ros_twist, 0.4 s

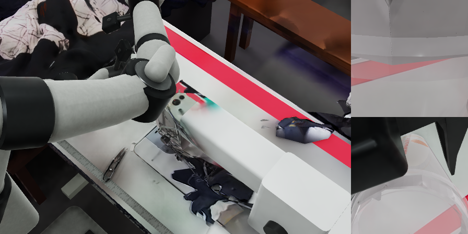R 504 67 184, 0 0 -100, 71 71 0, 84. L 508 65 101, 91 -39 -15, -39 -92 1, 89. Camera -10 -506 1034, 39 37 -84, 67 -74 -1

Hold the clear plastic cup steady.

right_twist: {linear: {x: 0.000, y: 0.000, z: 0.000}, angular: {x: 0.00, y: 0.00, z: 0.00}}
right_gripper: {position: 0.081}
left_twist: {linear: {x: -0.004, y: -0.002, z: -0.006}, angular: {x: 0.00, y: 0.00, z: 0.00}}
left_gripper: {position: 0.089}
